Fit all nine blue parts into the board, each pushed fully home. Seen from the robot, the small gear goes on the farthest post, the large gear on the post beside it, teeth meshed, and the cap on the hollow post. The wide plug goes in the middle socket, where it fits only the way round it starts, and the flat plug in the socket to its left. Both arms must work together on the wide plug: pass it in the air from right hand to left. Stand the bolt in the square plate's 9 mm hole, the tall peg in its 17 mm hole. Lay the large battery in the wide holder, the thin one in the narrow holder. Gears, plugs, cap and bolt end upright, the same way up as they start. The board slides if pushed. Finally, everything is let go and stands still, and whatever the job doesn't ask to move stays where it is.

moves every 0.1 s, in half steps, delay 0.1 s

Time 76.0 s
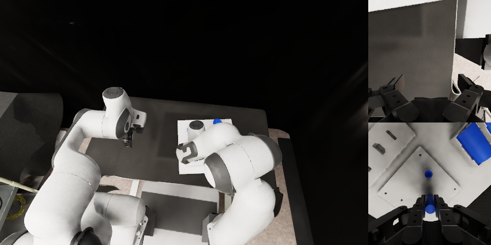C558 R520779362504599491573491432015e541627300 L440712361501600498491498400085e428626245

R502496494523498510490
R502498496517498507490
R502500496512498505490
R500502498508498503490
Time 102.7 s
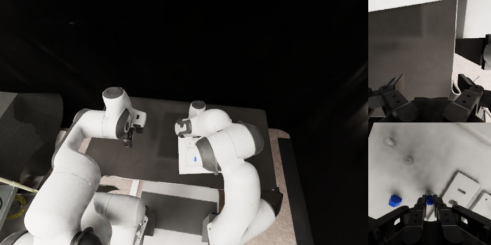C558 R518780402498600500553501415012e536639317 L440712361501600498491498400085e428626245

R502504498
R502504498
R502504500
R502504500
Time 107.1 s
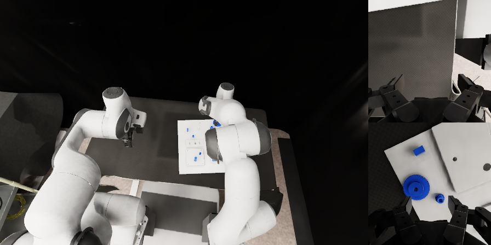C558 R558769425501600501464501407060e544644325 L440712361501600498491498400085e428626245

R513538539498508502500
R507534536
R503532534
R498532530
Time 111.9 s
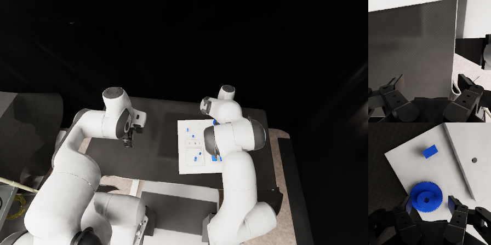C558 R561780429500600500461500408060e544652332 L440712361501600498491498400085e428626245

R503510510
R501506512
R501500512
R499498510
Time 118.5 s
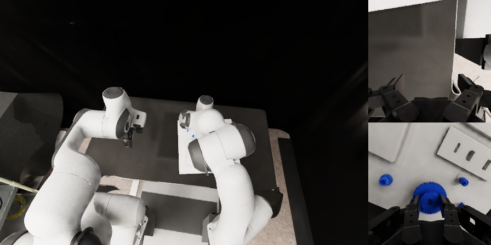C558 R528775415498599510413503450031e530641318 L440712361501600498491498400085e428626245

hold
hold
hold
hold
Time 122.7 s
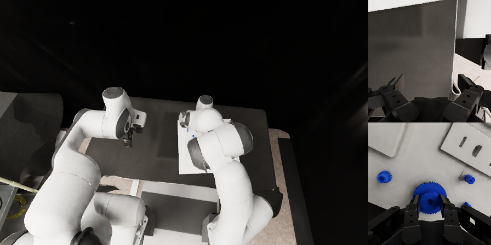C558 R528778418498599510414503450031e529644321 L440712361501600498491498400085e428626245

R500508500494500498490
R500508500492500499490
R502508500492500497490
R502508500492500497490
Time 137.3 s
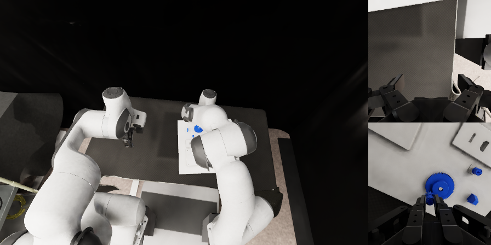C558 R531773423497600509415503448014e532644321 L440712361501600498491498400085e428626245

R496512520
R496508522
R496504520
R495502518
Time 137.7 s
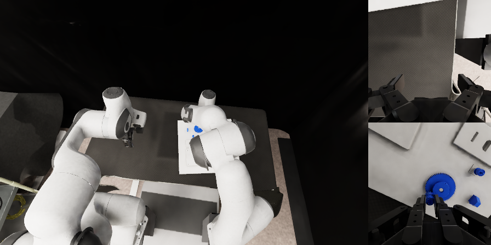C558 R531774423498600509415503448014e532644322 L440712361501600498491498400085e428626245

R495502516
R495502516
R497504514
R499504510
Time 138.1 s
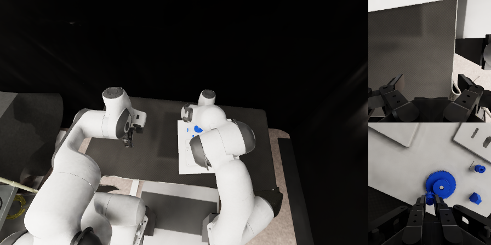C558 R530774424497599510414503449014e532645322 L440712361501600498491498400085e428626245

R500504506
hold
hold
hold
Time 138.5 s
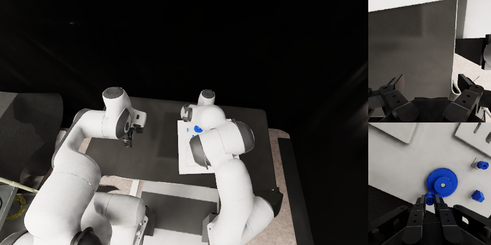C558 R530775425498599511413503450014e531646323 L440712361501600498491498400085e428626245

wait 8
R500498500
R500500500
R500500502
R500502502
R500502504
R500504504
R500504506
R500506506
R500506506
R501508508
R501508508
R501510508
R501512508
R501512510
R501514512
R501514512
R501516512
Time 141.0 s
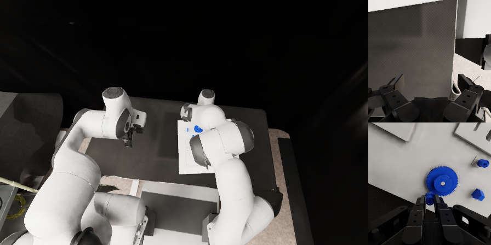C558 R530775426497599511414503450014e531646324 L440712361501600498491498400085e428626245

R501514510
R501514508
R501512508
R500510506
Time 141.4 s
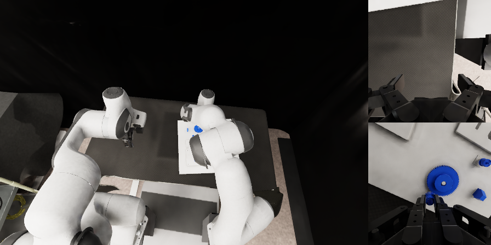C558 R530776427498599511414503450014e531647324 L440712361501600498491498400085e428626245

R503510508
R503510508
R502508506
R500506504
R500504502
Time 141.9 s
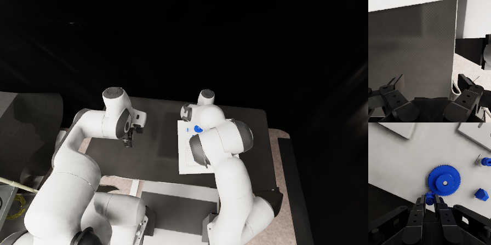C558 R530777427498599511414504450014e531648325 L440712361501600498491498400085e428626245

hold
hold
hold
hold
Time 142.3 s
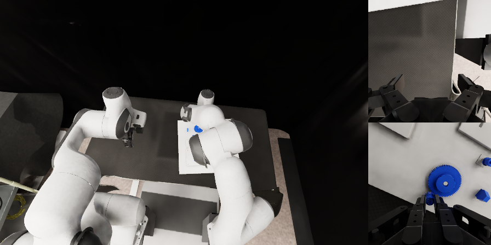C558 R530778427498599510414504450014e531648325 L440712361501600498491498400085e428626245

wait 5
R500500500
R500504498
R500508498
R500512498500502500490
R500514498
R500514498496502498490
R500514500494502498490
R500514500492502499490
R500512500490502499490
R500512500490502497490
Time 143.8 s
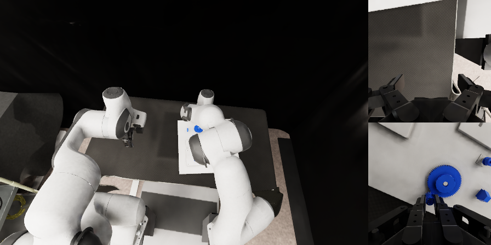C558 R530778427498600508413502450014e531649326 L440712361501600498491498400085e428626245

R500512500492500497490
R500512500492500497490
R500512500492500497490
R500510500490500495490
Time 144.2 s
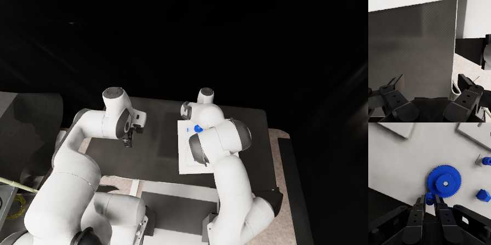C558 R530779428498600504413500450014e531651327 L440712361501600498491498400085e428626245

R500512500492500497490
R500512500496500496490
R500512498
R500512498
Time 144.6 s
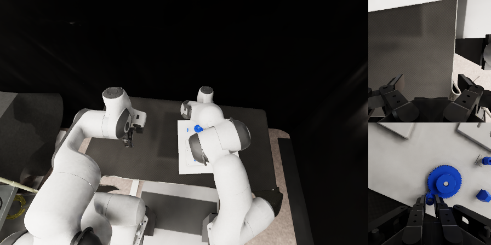C558 R530780428498600501413499450014e531652328 L440712361501600498491498400085e428626245

R500510498
R500508498
R500508498
R500508498
R500506498
R500506498
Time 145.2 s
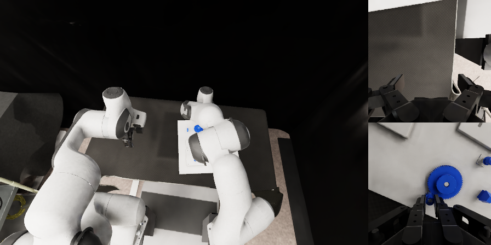C558 R530781428499600501413499450014e531653329 L440712361501600498491498400085e428626245

hold
hold
hold
hold
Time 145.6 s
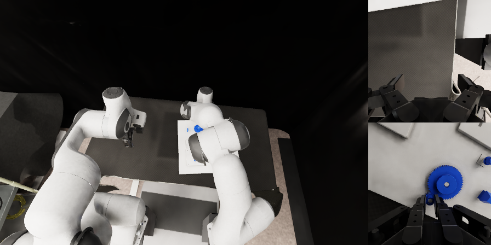C558 R530781428499600501413500450014e531653329 L440712361501600498491498400085e428626245

hold
hold
hold
hold
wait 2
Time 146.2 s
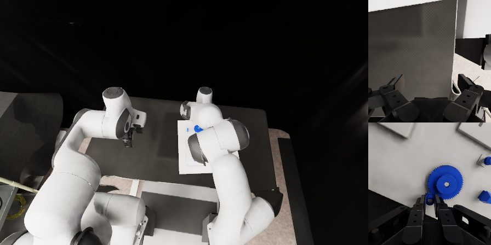C558 R530781428500600501413500450014e530653329 L440712361501600498491498400085e428626245

R500502498500502500514
R500502498500502500514
R500502498500500500514
R502502498498500500507
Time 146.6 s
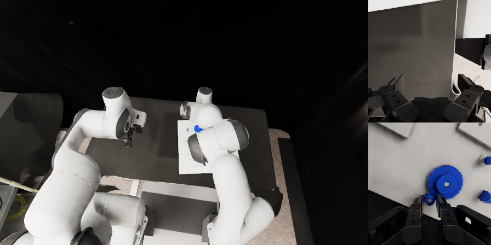C558 R530782428500600501413501450028e530653329 L440712361501600498491498400085e428626245

R502496498
R502496498
R502496498
R502496498
R502496498
R502496498
R502496498
R502496498
R502496500
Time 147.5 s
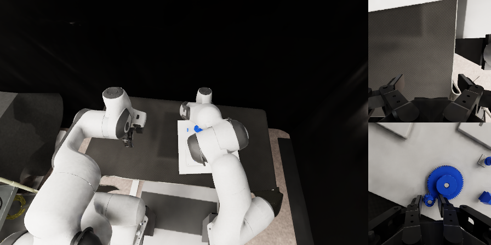C558 R530782427500600501413501450028e530653329 L440712361501600498491498400085e428626245

R500490502
R500486502
R498476504
R498466504
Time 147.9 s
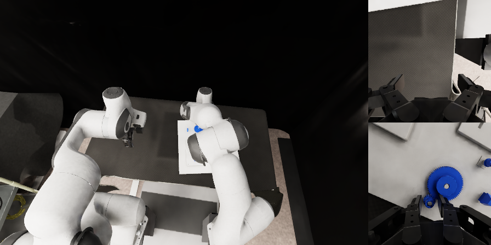C558 R530781427500600500413500451028e530653329 L440712361501600498491498400085e428626245

R498454504
R496442502
R522436494512506503510
R545432486523514506510
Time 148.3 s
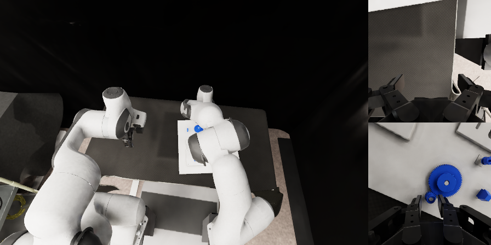C558 R531777429499600500413500451029e531651327 L440712361501600498491498400085e428626245

R572448474529520508509
R585464459533524511500
R581476454531524514500
R580482452531522514500
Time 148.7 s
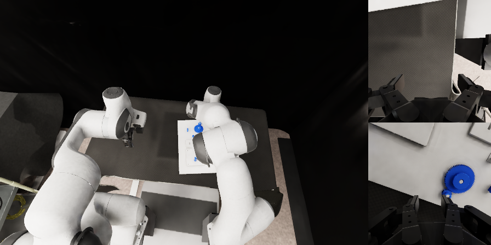C558 R543772428498599515408504462038e536645324 L440712361501600498491498400085e428626245

R577484454533522513500
R569484459531518512500
R573482458531518512500
R577480460533520511500
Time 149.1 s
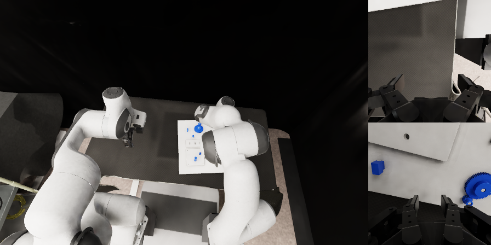C558 R556773425495595530404503474038e544641322 L440712361501600498491498400085e428626245

R575476464531518510500
R579476464531518508500
R570478468527516506500
R552476472520512502500
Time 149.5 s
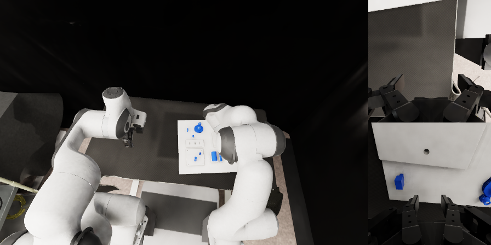C558 R567772421493589544401500484038e558639321 L440712361501600498491498400085e428626245

R548480476516512501500
R545492482508510499500
R529502492510506497500
R526514496508506497500e664568495
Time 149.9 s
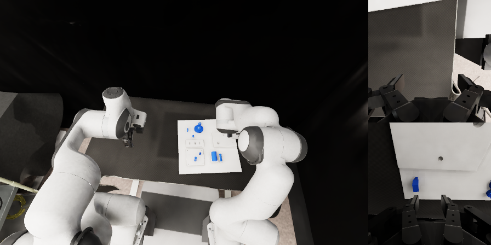C558 R574769418493586550401498489038e575640319 L440712361501600498491498400085e428626245

R520520496508506495500e658572494
R518516497510504497500e652570490
R516512497510506501500e619556487
R519514490506504502500
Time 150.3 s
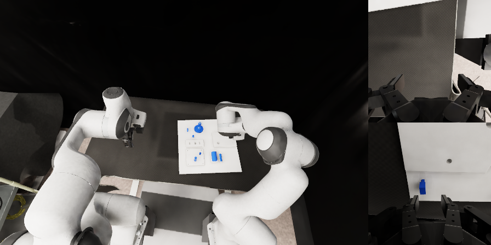C558 R577772419494585553400499492038e589646319 L440712361501600498491498400085e428626245

R513512489
R503506490
R501502490502500494500
R501498490502498494500
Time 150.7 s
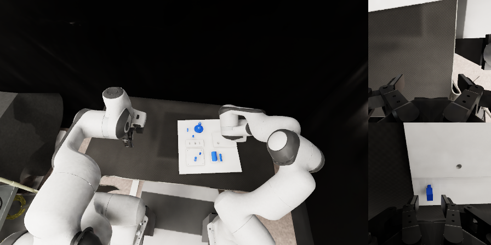C558 R580775418494584553400497493038e597651318 L440712361501600498491498400085e428626245

R501496490502498494500e496494496
R501496490502498494500e496492496
R501496488502500494500
R501496484500500494500
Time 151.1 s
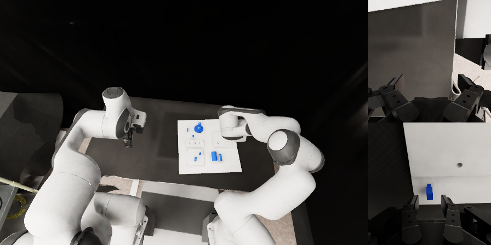C558 R580775419493584554400497493038e597651319 L440712361501600498491498400085e428626245

R501496484500498494500
R503496488500498494500
R503494490
R504492494
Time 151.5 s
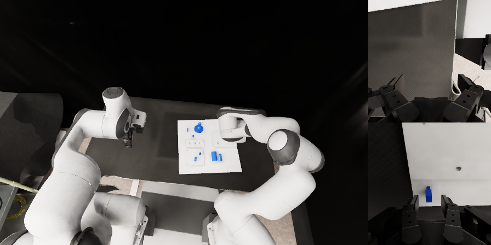C558 R579776417495584554400499492038e597651318 L440712361501600498491498400085e428626245

R504492496
R502492498
R502494500
hold
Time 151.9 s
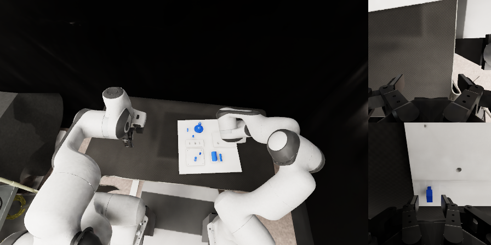C558 R580775417496584554400500492038e596651318 L440712361501600498491498400085e428626245

hold
hold
hold
hold
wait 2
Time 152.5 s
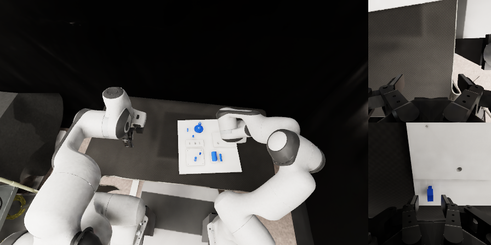C558 R580775417496584554400500492038e596650318 L440712361501600498491498400085e428626245

hold
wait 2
R500510502500496500500
R500518502500494500500
R500520502500492500500
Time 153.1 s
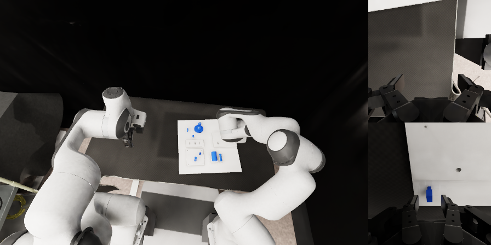C558 R580775417495584554400500491038e596650318 L440712361501600498491498400085e428626245

R500524500
R498528500
R498530500
R498532500
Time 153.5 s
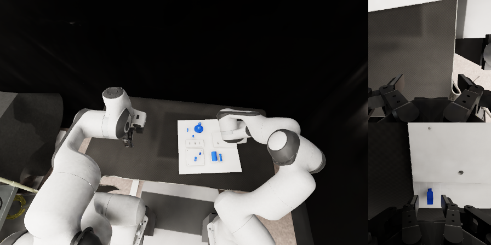C558 R580777416493584553401499489038e597651318 L440712361501600498491498400085e428626245

R500532502
R502530504e515528513
R504524506e511524511
R504518504
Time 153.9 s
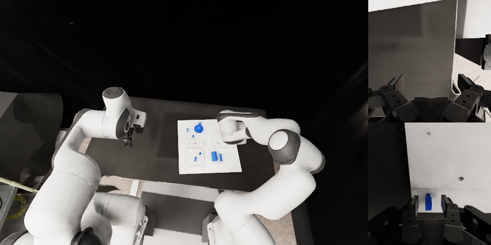C558 R580780416492584553401499488038e598653319 L440712361501600498491498400085e428626245

R498512502
R494508504
R494508504
R494508504
R496508504
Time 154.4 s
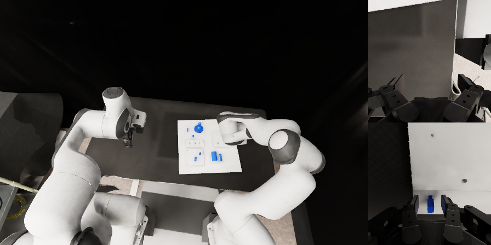C558 R580781416492584553401499488038e599654319 L440712361501600498491498400085e428626245

R498508502
R500506502
R502504504
R502500504
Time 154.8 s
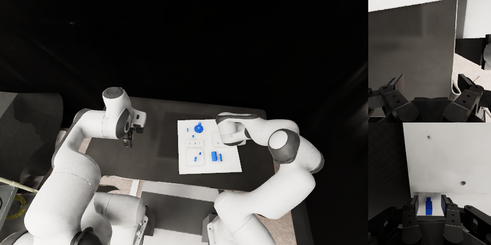C558 R580782416493584553401500488038e599655320 L440712361501600498491498400085e428626245

R502498506
R502496506
R502496506
R502496506
R502498504
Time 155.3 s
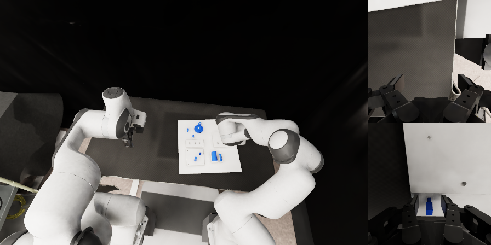C558 R580782416494584554401500488038e599655320 L440712361501600498491498400085e428626245

hold
hold
hold
hold
R498500500500500500462
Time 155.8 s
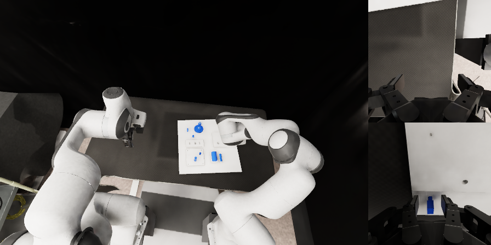C558 R580782417494584554401500488038e599655320 L440712361501600498491498400085e428626245

R498500500500500500462
R498500500500500500463
R498500500500500500478
R498500500500500500490
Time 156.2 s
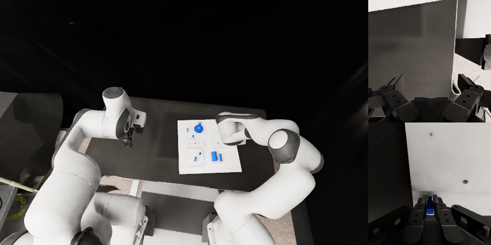C558 R580782417494584554401500488011e599655320 L440712361501600498491498400085e428626245

R498500500500500500489
R498500500500500500489
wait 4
L523508514498506496500
L546518528495512492500
L570526545495518488500
L589534559493520487500
L596536569491522485500
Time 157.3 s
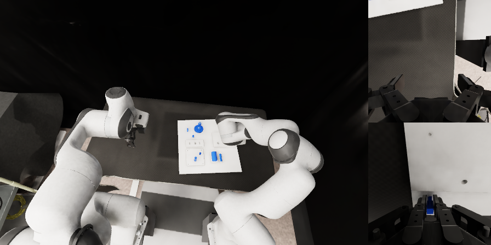C558 R580782417494584554401500488011e599655320 L445714363504600497485498401085e427625249

L575528560493518489500
R500498498 L575526562493518489500
R500496498 L577526564493518487500
R502494498 L587526565493520485500
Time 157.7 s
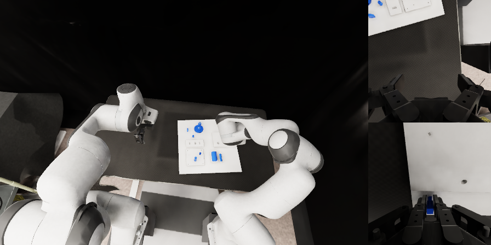C558 R580782417493584554401500488011e599655320 L455719370508599493476495403085e428621262

R502494498e488486499 L575522556495516486500
R504490498e484482497 L577526560495518486500
R504486498 L581528562495518486500
R504484496 L587530565493520485500
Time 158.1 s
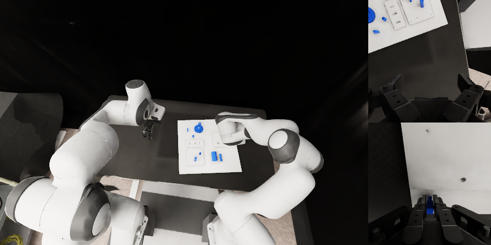C558 R579781418493584554401499489011e599655320 L465722376513599489468494406085e430619273

R506484494 L575524558495516486500
R508478493 L577528560495518486500
R510472493 L581530564495518486500
R509468491 L590532567495520484500
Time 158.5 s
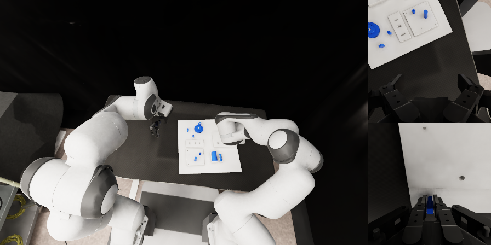C558 R579780418493584555401499489011e598654320 L474725382517597485460493409085e433619284

R507470489 L577526558495516486500
R501454486494492496490 L579528562495516486500
R494440480490486495490 L583530564495518486500
R492424477487482493490 L590530567495520484500
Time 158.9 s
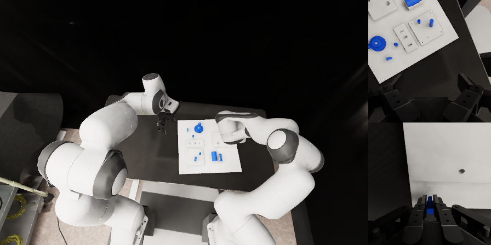C558 R578778419491584554401498486011e594650319 L484729388521596481452493413085e437620296

R496422478489486493490 L577526556495516486500
R492408475489482491490 L579528556493518487500
R485408467487480491490 L583528556491518485500
R479408460483478491490 L589528559491520483500
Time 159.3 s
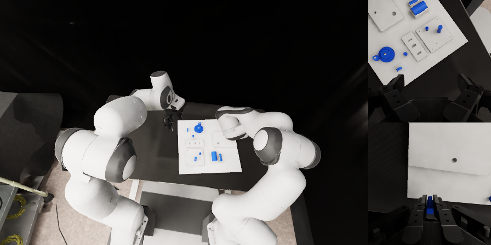C558 R576769420488586549403501475011e580639316 L494733395524594478445494417085e442624306

R483422457485484491490 L576524552491516487500
R468436450485482491490 L578526554491518487500
R455456443483480493490 L583528556491520485500
R445468438479476494490 L591528559491522483500
